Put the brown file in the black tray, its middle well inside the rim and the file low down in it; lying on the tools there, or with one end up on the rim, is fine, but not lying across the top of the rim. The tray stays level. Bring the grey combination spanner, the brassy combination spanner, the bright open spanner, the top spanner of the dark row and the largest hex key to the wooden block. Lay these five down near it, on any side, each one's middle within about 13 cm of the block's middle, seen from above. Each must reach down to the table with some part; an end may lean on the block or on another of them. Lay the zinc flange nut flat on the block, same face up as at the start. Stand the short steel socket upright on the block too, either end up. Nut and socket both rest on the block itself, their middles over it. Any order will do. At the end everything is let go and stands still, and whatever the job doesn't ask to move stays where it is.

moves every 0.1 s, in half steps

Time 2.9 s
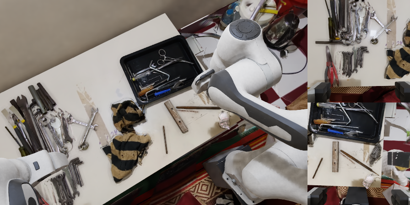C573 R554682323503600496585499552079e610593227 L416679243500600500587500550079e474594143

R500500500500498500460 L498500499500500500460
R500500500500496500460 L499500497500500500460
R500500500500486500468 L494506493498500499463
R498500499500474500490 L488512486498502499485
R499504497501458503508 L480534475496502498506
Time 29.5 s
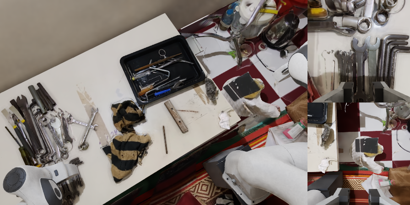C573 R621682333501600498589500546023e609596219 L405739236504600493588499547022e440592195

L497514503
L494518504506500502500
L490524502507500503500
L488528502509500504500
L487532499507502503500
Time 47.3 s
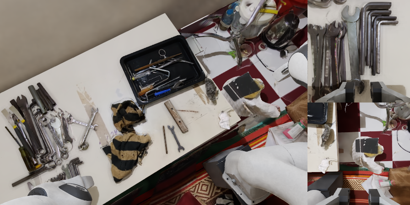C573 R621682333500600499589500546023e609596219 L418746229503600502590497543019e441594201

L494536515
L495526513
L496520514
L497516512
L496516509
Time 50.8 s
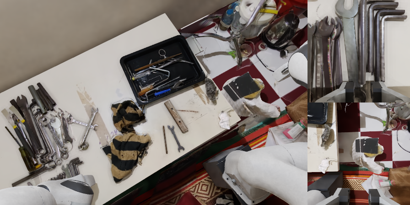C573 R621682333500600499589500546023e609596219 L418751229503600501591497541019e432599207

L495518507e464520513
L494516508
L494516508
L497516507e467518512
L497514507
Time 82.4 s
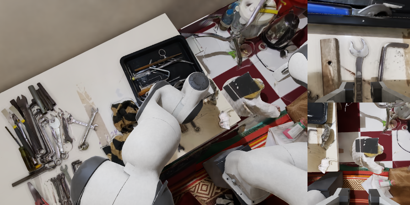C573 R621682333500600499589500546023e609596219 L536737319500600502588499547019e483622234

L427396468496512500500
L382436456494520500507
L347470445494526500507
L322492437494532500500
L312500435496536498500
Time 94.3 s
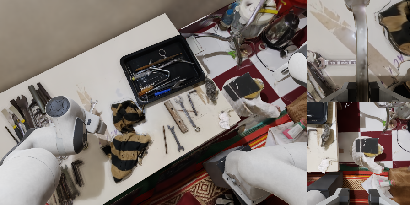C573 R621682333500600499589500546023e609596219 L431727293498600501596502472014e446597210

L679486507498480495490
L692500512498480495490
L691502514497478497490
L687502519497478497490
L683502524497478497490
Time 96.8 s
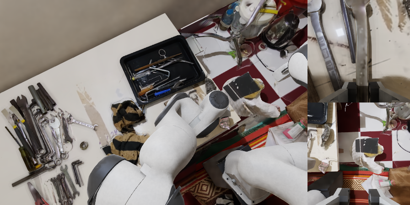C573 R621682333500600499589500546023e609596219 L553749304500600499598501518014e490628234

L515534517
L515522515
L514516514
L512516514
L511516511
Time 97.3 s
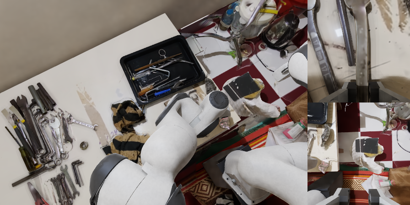C573 R621682333500600499589500546023e609596219 L554751305500600499598500518014e491630235

L509518510
L510518508
L508514508
L505508504
L503502503
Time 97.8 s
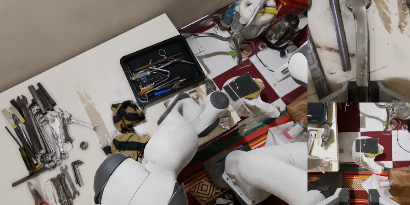C573 R621682333500600499589500546023e609596219 L556753306500600500598500518014e492632236

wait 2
L497498497
L497498497
L497498497
L497498497
L497498497
L497498497
L497498497
L497498497
L497498497
L497498497
L497498497
L497498497
L497498497
L497498497
L497498497498500499514
L497498497498500499509
L497498497498500499509
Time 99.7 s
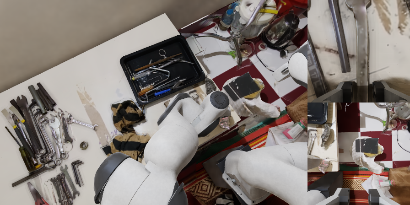C573 R621682333500600499589500546023e609596219 L555753306500600500598500518024e492632236

L499496497
L501496498
L501496498
hold
hold
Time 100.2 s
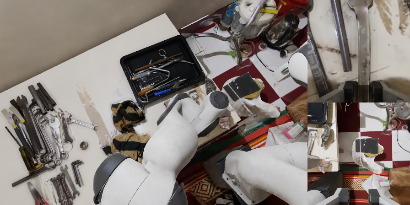C573 R621682333500600499589500546023e609596219 L555753306500600500598500519021e492631235

L503494499
L502488501
L502456501
L500426500
L494390498
L486364496499500502500
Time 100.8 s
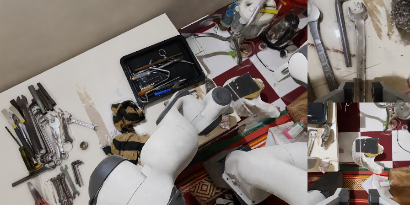C573 R621682333500600499589500546023e609596219 L556743307501600500598499519021e490626233

L457372493499492502500
L430390491499486502500
L385432485499478502505
L352468482499470502505
L326492482499462502500
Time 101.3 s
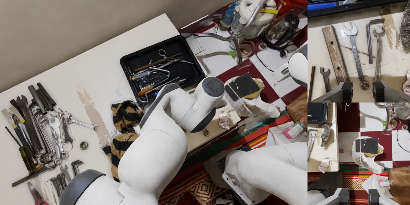C573 R621682333500600499589500546023e609596219 L540726306500600499596501529024e481612226

L316502485503458499500
L314500484504456500500
L316496485504454500500
L320492484504454500500
L324490486507454499500
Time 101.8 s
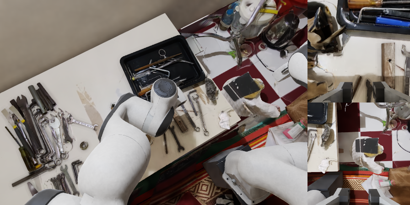C573 R621682333500600499589500546023e609596219 L504727304499600497585502553024e469604220

L325490488507456499500
L326492491506456500500
L326492491506456500500
L327492495506456500500
L328494498506458500500
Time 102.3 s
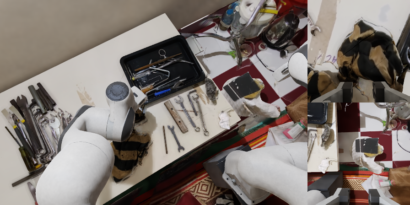C573 R621682333500600499589500546023e609596219 L469727301500600497566502575024e460599215

L327494500506458500500
L326494502506460500500
L325494504506460500500
L331500506506462500500
L335508507506462500500
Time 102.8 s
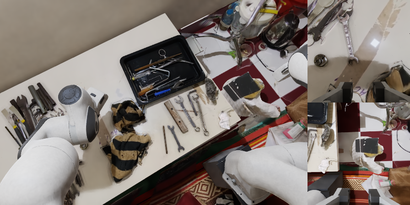C573 R621682333500600499589500546023e609596219 L435727298501600498543502590024e451598214

L363532513506470502500
L387558518504476502500
L427580526504484502500
L454596533503492503500
L476582538
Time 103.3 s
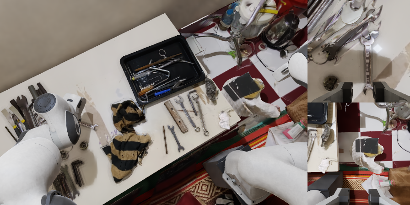C573 R621682333500600499589500546023e609596219 L418735295501600499529501596024e446602218

L488564540
L489538541
L492520540
L493512538
L494508536
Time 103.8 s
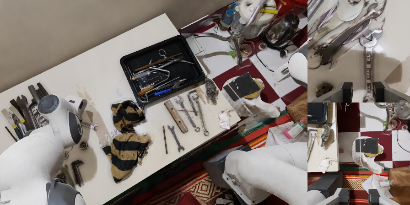C573 R621682333500600499589500546023e609596219 L417740296501600498529502596024e445605222

L494510534
L495510533
L497512529
L498512521
L500510511
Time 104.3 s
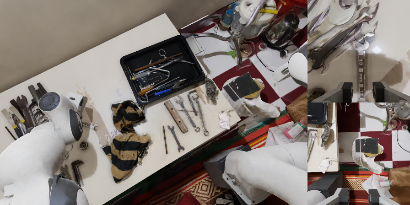C573 R621682333500600499589500546023e609596219 L417741300500600500530500595024e445607224

L498504504
hold
L497494497
L497494497
L498494495
L498494495
L500494496
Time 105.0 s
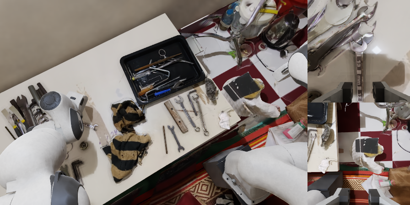C573 R621682333500600499589500546023e609596219 L417742301500600500530500595024e444608225

L500494496
L502494496
L502494496
L504494495
L502496494
L502498494
L503500493
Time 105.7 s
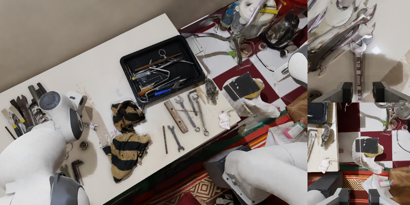C573 R621682333500600499589500546023e609596219 L416741301499600500530500595024e445607225

L503500493
L502500494
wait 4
L500506500
L503512499500498500500
L503516499
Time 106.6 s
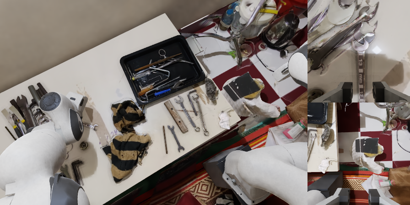C573 R621682333500600499589500546023e609596219 L417741300500600500530500595024e445607225

L503520499500496500500
L502524501
L501526503500494500500
L500530504
L500534506
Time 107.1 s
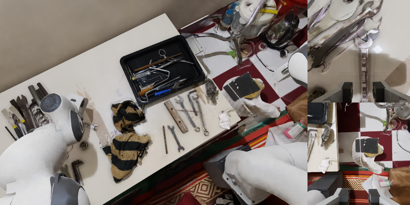C573 R621682333500600499589500546023e609596219 L417743298500600499529501596024e445607225

L499534508
L498534510
L499536513
L498534514
L498536514
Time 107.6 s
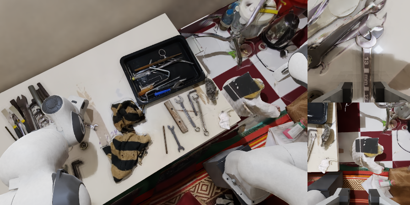C573 R621682333500600499589500546023e609596219 L417746297500600498529502596024e444609227

L498536516
L499534517
L499536517
L499536519
L499536519
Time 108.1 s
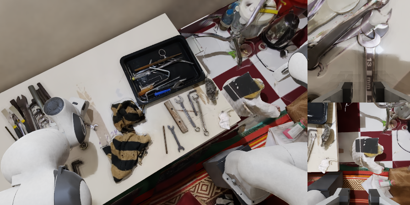C573 R621682333500600499589500546023e609596219 L417749297500600498528502596024e444610228

L500534522
L500534522
L499532523
L501530524
L501526524
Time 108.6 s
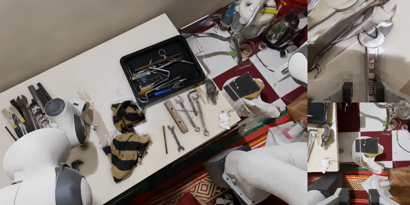C573 R621682333500600499589500546023e609596219 L417751296500600498528502596024e444612229

L501522524
L501520524
L502520522
L501520520
L499516513
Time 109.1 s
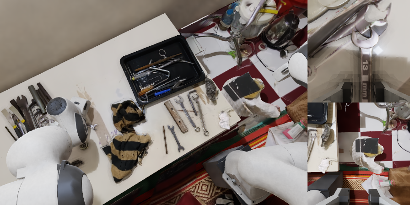C573 R621682333500600499589500546023e609596219 L418752299500600499528501596024e444613231

L498512506
L497506501
L500500500
hold
hold
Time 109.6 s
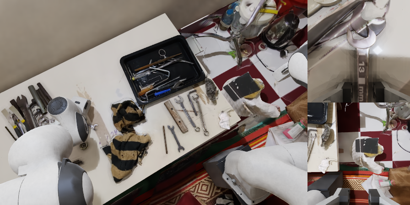C573 R621682333500600499589500546023e609596219 L418754300500600500528500596024e443614232

L501498498
hold
L499498497
L497496497
L497496497
L497496497
L497496497
L497496497
L497496497
L497496497
L498496495
L502496496
L503496497
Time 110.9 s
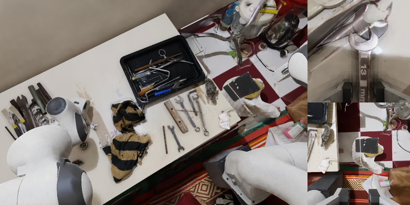C573 R621682333500600499589500546023e609596219 L417754300500600500527500596024e443614232

L503496497
L503496497
L503496497
L503496497
L503496497
L503496497
L503496497
L503496497
L503496497
L502496496
L501496498
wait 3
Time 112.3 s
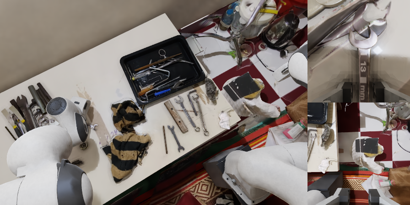C573 R621682333500600499589500546023e609596219 L418753299500600500527500596024e443614231

hold
hold
L498500499500502500476
L498500499500502500476
L498500499500502500488
L498500499500502500488
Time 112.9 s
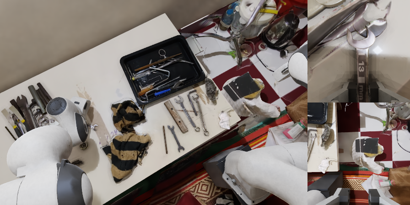C573 R621682333500600499589500546023e609596219 L418753299500600500528500596013e443614231

L498500499500502500488
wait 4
L498494499
L498488499
L498456499
L498424499
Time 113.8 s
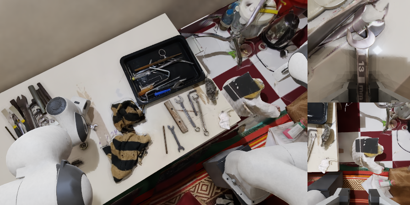C573 R621682333500600499589500546023e609596219 L418751299500600500529500596013e444612230

L504386500
L510358498500496500490
L544362494500490500490
L577378491499482502490
L628420488499474502490
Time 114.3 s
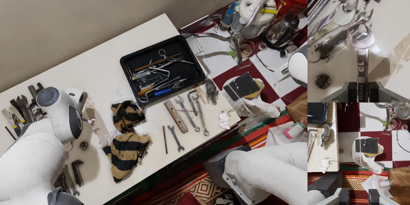C573 R621682333500600499589500546023e609596219 L422730301500600500526500597013e448602218

L665456488499468502490
L690484490497462501490
L701498490497458501490
L703500495500456500490
L702498497500456500490
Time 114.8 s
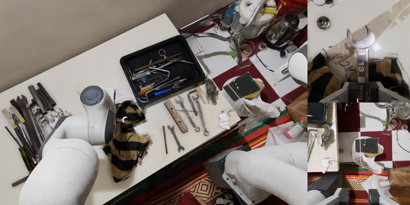C573 R621682333500600499589500546023e609596219 L459726299500600499504501600013e460597212

L699498500502454501490
L698500504502454501490
L681512508502458501490
L667524515502462501490
L623552521501468503490
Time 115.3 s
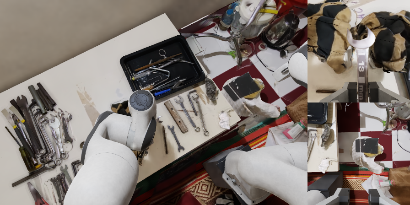C573 R621682333500600499589500546023e609596219 L494726296501600500481501598013e470598212

L590576524499476502490
L551598528499482502490
L526612530502488501490
L516612530503490499490
L514606530503492499490
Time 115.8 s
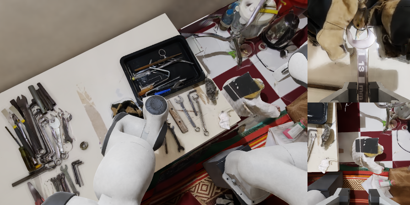C573 R621682333500600499589500546023e609596219 L501741296499600499475501597013e476606220

L515588528503492499490
L517572527503494497490
L517550527503494497490
L516534524502494496490
L516522524502492496490
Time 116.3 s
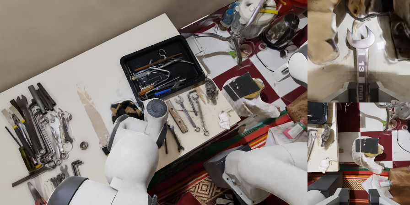C573 R621682333500600499589500546023e609596219 L501750296498600498475501597013e479611226

L517516522502492494490
L515514521502492494490
L514514519502494496490
L511516515502494496490
L508514512
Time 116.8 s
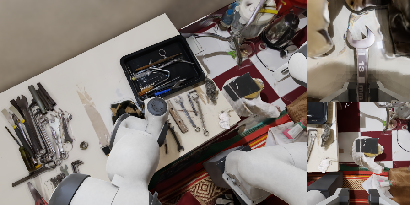C573 R621682333500600499589500546023e609596219 L502751298500600499473501596013e479613227

L504510506
L501504503
hold
L500494500
L499494497
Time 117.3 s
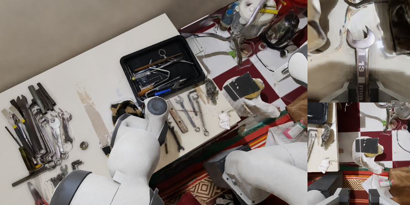C573 R621682333500600499589500546023e609596219 L503752300500600499472501596013e480614229

L499494497
L500494496
L500494496
L500494496
L500494496
L500494496
L500496496
L498496495
L498498495
L498498495
L498498495
L498500495
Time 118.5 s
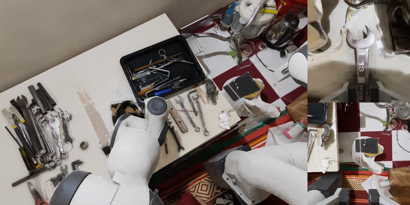C573 R621682333500600499589500546023e609596219 L503752299500600500472500596013e480614228

hold
hold
hold
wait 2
L499500502500502500514
L499500502500502500509
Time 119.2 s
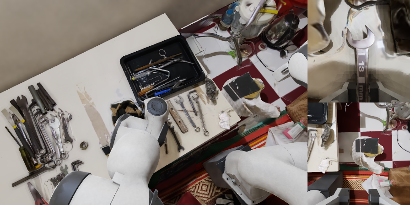C573 R621682333500600499589500546023e609596219 L503752299500600499472501596019e479614228

L499500502500502500509
hold
hold
hold
hold
